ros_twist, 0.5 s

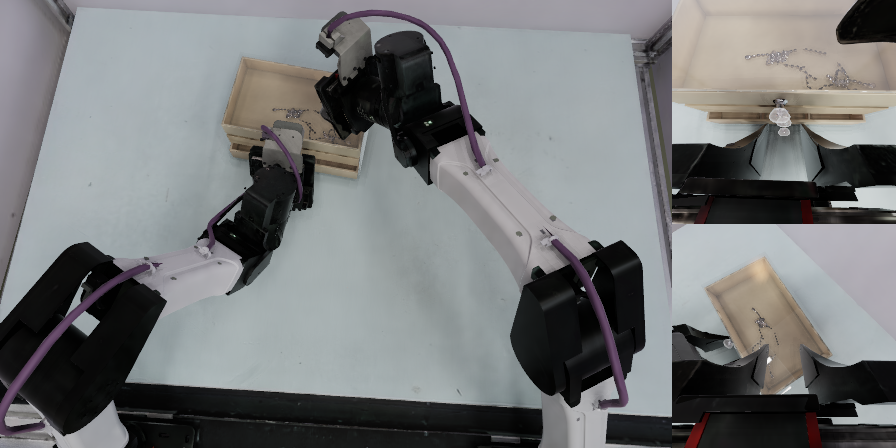R 531 25 123, 56 65 -51, 76 -64 1, 50. L 454 98 25, 89 -11 -44, -12 -99 0, 50. Camera 147 1 753, 28 2 -96, 6 -100 0

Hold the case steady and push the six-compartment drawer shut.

right_twist: {linear: {x: 0.000, y: 0.001, z: 0.000}, angular: {x: 0.00, y: 0.00, z: 0.00}}
right_gripper: {position: 0.050}
left_twist: {linear: {x: 0.019, y: -0.003, z: 0.000}, angular: {x: 0.00, y: 0.00, z: 0.00}}
left_gripper: {position: 0.050}
